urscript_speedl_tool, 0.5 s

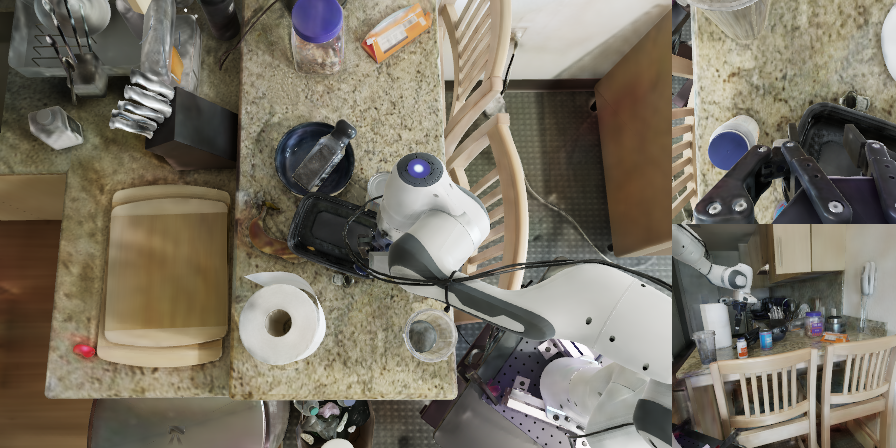R 93 1118 176, -8 96 -25, -100 -7 1, 46. Camera 1253, -1 98 22, 100 1 0

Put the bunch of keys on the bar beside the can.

speedl(in_tool([0.000, 0.063, 0.072, -0.01, 0.11, 0.34]), a=5)
rq_move(123)
